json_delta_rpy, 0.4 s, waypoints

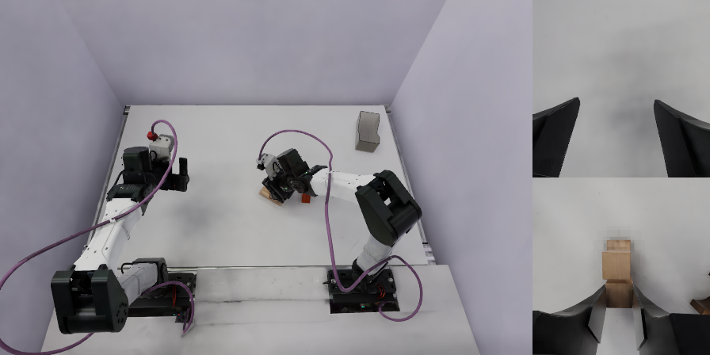R 298 -53 44, 34 49 -80, 82 -57 0, 30. L 306 277 154, 76 -20 -61, -22 -97 5, 91. Camera -177 15 940, 51 -4 -86, -2 -100 3

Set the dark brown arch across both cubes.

{"right": {"position": {"x": -0.5, "y": -0.9, "z": 5.0}, "rotation": {"roll": -0.3, "pitch": 0.2, "yaw": -0.2}, "grip": 0.73}, "left": {"position": {"x": 0.0, "y": 0.0, "z": 0.1}, "rotation": {"roll": 0.0, "pitch": -0.1, "yaw": 0.0}}}
